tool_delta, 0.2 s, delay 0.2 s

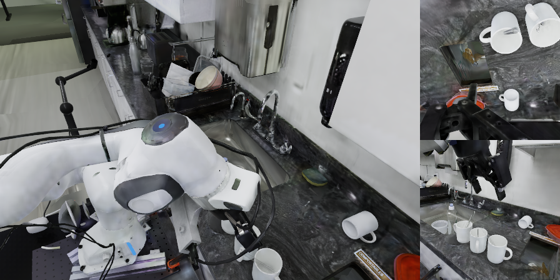R 94 523 360, 48 87 11, -25 2 97, 83. Camera 949, 1 61 79, 100 -1 0

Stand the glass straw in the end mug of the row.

R502506497497501499500
